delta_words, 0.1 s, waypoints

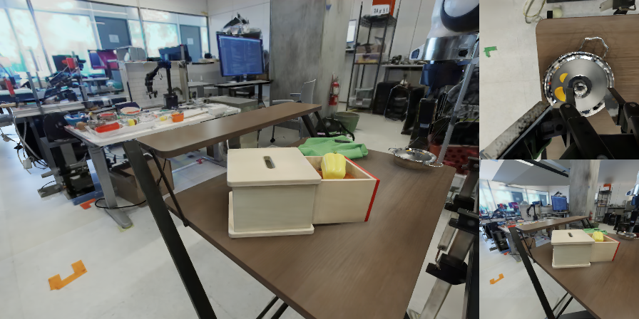R 479 182 588, 1 100 -1, -74 1 -67, 38. Camera 283, -1 39 92, 100 3 0

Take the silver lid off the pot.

R left 1 away 3 ccw 1 tipleft 1
